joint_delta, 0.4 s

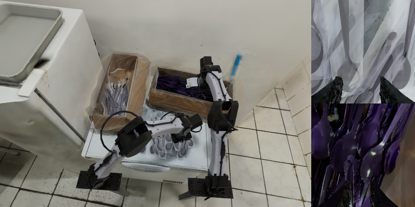R joints 4 140 131 -62 7 -93, 553 -252 137, 32 -9 -94, 94 11 31, 23. L joints -59 133 102 -53 -1 -75, 242 -129 56, 7 -8 -99, 26 -96 10, 41. Camera -97 2 984, 52 2 -86, 6 -100 1

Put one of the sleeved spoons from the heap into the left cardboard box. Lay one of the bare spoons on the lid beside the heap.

R503506506496504496499 L496512500485505494499
